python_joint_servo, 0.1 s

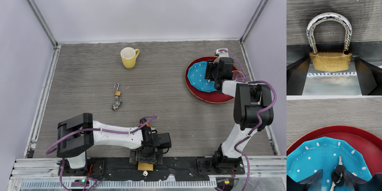R joints -4 104 52 20 -2 -2, 473 -333 59, 86 -2 -52, -2 -100 0, 43. L joints -80 100 59 -48 0 -77, 14 18 14, 0 -1 -100, -6 -100 1, 86. Camera -173 7 954, 49 2 -87, -1 -100 -3
right.servo_j([-0.068, 1.809, 0.909, 0.357, -0.036, -0.032])
right.gripper.move(0.043)
left.servo_j([-1.399, 1.750, 1.026, -0.838, 0.000, -1.344])
left.gripper.move(0.086)

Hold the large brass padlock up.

right.servo_j([-0.046, 1.649, 0.890, 0.233, -0.019, -0.021])
right.gripper.move(0.044)
left.servo_j([-1.400, 1.743, 1.022, -0.843, 0.003, -1.341])
left.gripper.move(0.087)
